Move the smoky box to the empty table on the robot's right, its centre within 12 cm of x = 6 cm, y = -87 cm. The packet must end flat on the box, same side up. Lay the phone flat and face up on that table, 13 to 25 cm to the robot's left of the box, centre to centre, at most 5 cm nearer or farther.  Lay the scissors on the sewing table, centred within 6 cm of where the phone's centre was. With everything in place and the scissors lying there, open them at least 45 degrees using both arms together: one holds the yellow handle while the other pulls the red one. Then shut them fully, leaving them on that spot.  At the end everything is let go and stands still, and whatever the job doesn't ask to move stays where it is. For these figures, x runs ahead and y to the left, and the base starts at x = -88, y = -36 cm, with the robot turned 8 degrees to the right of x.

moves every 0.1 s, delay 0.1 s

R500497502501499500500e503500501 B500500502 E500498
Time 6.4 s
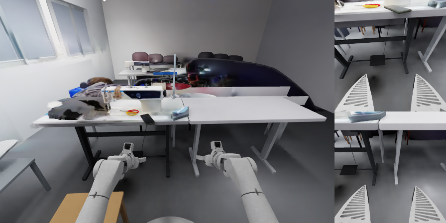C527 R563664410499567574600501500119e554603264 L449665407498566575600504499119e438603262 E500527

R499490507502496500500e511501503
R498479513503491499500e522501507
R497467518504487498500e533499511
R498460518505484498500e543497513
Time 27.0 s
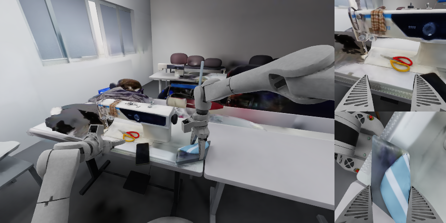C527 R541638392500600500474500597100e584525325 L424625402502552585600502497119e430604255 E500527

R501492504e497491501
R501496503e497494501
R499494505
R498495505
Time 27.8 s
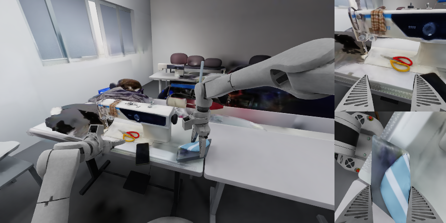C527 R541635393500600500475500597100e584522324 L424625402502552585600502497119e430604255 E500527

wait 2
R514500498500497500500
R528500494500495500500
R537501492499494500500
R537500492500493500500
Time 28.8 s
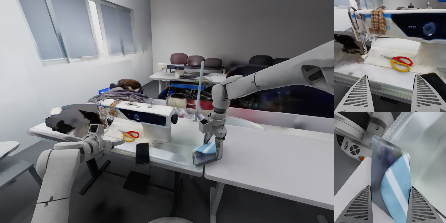C527 R562635389501600501461500592100e598518318 L424625402502552585600502497119e430604255 E500527

R536501492499494501500
R538501491500494500500e518493487
R537501491500494500500e516492487
R534498493500493501500
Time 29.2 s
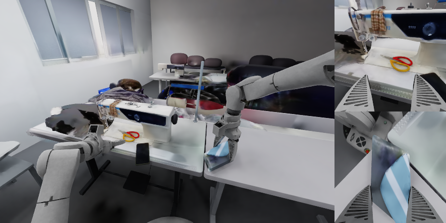C527 R577635386501600500452500588100e606517313 L424625402502552585600502497119e430604255 E500527

R536499493500493501500
R536501492500494500500
R536501492500494500500
R537501492500494500500
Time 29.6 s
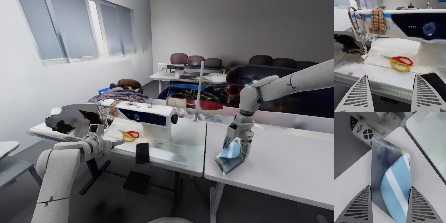C527 R590635383500600500443500582100e611516308 L424625402502552585600502497119e430604255 E500527

R536501491500495500500
R535501491500494501500
R537501491500494501500
R537503490499494500500
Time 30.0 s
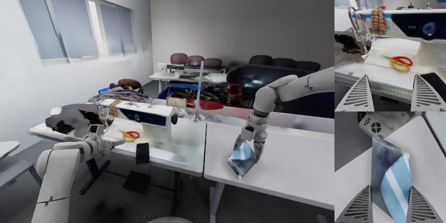C527 R604634381500600501436499577100e616518305 L424625402502552585600502497119e430604255 E500527

R536507488499494500500
R536509488499494500500
R528509489499496500500
R517514491499498500500
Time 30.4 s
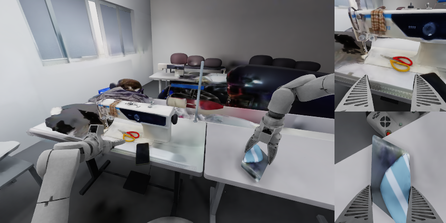C527 R618635378500600502429499571100e617521303 L424625402502552585600502497119e430604255 E500527

R512519493499498500500
R508516494
R502510496
R499505498499500501521
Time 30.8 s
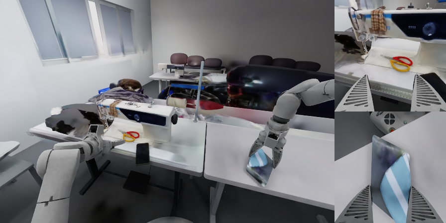C527 R623639377501600501428500569100e617525303 L424625402502552585600502497119e430604255 E500527

R499504498499500501521
R499504498500500500514
R498503498
hold
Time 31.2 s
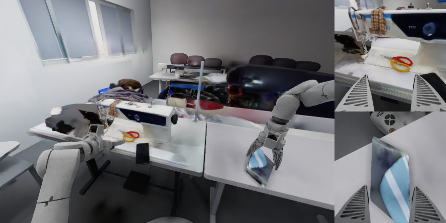C527 R622641376500600501427500569119e617526303 L424625402502552585600502497119e430604255 E500527

R502501499
R501501499
R500490499
R500477499
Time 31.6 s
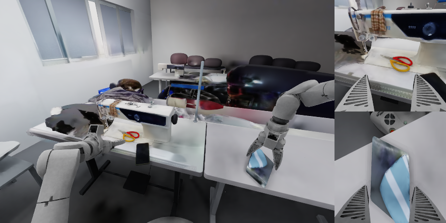C527 R623640376500600501427500569119e617525303 L424625402502552585600502497119e430604255 E500527

R499471502
R498472502
R498483500
R498493500
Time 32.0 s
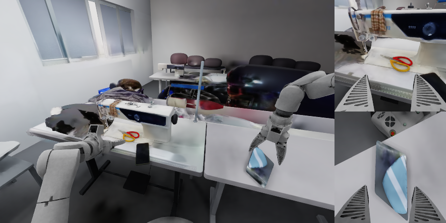C527 R623631376501600501428500569119e618521302 L424625402502552585600502497119e430604255 E500527

R498499499
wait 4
L501500501e502501499
L505499503501500500500e502501500
L510498506502499500500e502500500
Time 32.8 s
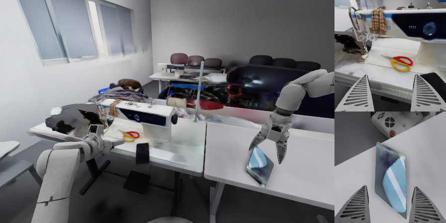C527 R623630376500600501428500569119e619520301 L424625402501552585600502497119e430604255 E500527

L516498510502499501500e501500502
L518498511502499501500e501500503
L521497512503499501500e501500503
L523497512503499501500e501500503
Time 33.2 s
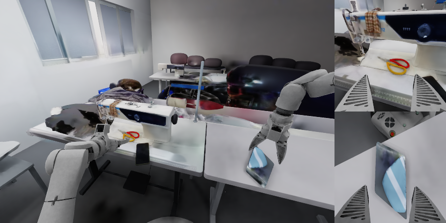C527 R623630376500600501428500569119e619520301 L431624405500550587600503499119e431604256 E500527

L526499510503498501500e501500503
L527500508502497500500e501500503
L528502504501497500500e501500504
L527504502501496500500e501500504
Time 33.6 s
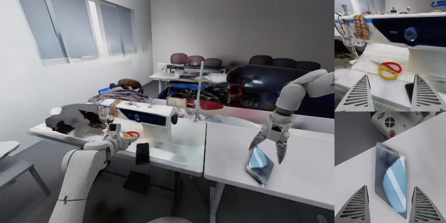C527 R623630376500600501428500569119e619520301 L441624409498547588600503501119e431604257 E500527

L527505499500496499500e501500503
L525509495499496499500e501500503
L523511492498496499500e501500503
L522513489497495499500e502500502
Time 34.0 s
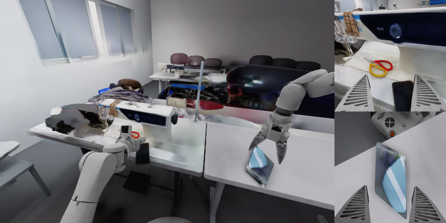C527 R623630376500600501428500569119e619520301 L454627408493548587600501507119e432604258 E500527

L519513487497495500500e502500502
L516513487497496500500e501500501
L512512487497497500500e501500501
L510511488497497500500e501500501
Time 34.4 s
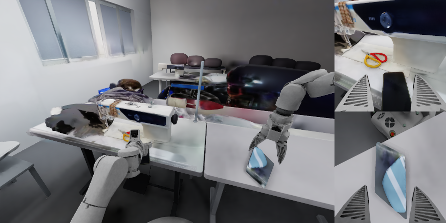C527 R623630376500600501428500569119e619520301 L462632402489552585599501513119e432604259 E500527

L508509490497498499500e501500501
L504506494e500500500
L501502498e500500500
hold
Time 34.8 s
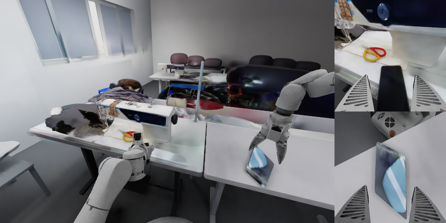C527 R623630376500600501428500569119e619520301 L464635399487555583599501515119e433604259 E500527

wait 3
L501510499500499500494
L500518498500498500494
L498516498500499501488
L499509499500500501488
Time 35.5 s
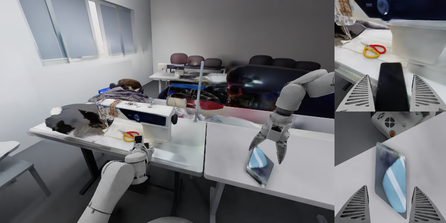C527 R623630376500600501428500569119e619520301 L464639399486555582599501516111e433604258 E500527

L499505500500500500492e508503495
L500504501e510503495
L502505499
L501504499499500500494
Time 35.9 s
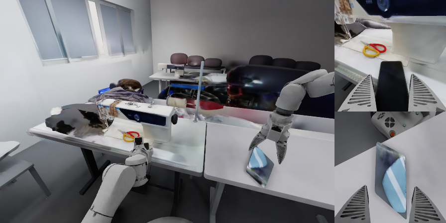C527 R623630376500600501428500569119e619520301 L464641399486555583599501516101e434605257 E500527

L499502499500500501494
L499501500500500501488
L500501500500500500488
L500501500500500500488
